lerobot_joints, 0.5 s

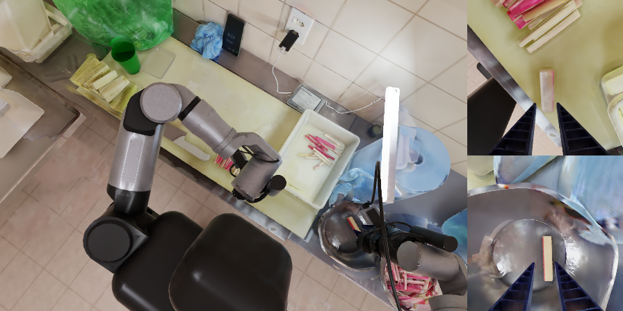R joints 80 -121 -70 -109 -115 48 -131, 351 -335 40, 17 29 -94, 86 -51 -1, 31. L joints 68 173 89 -119 102 67 -65, 258 25 62, 0 1 -100, 87 -50 -1, 31. Camera 134 15 962, 21 14 -97, 55 -83 0
{"right_j1.pos": 79.8, "right_j2.pos": -120.9, "right_j3.pos": -70.0, "right_j4.pos": -108.5, "right_j5.pos": -114.6, "right_j6.pos": 48.2, "right_j7.pos": -131.1, "right_grip.pos": 30, "left_j1.pos": 68.2, "left_j2.pos": 173.2, "left_j3.pos": 88.7, "left_j4.pos": -118.7, "left_j5.pos": 102.0, "left_j6.pos": 67.1, "left_j7.pos": -64.6, "left_grip.pos": 30}

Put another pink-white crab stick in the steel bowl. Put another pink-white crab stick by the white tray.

{"right_j1.pos": 71.7, "right_j2.pos": -115.6, "right_j3.pos": -75.2, "right_j4.pos": -116.9, "right_j5.pos": -113.4, "right_j6.pos": 57.9, "right_j7.pos": -121.8, "right_grip.pos": 31, "left_j1.pos": 69.7, "left_j2.pos": 160.7, "left_j3.pos": 91.0, "left_j4.pos": -120.9, "left_j5.pos": 105.3, "left_j6.pos": 71.3, "left_j7.pos": -41.7, "left_grip.pos": 31}
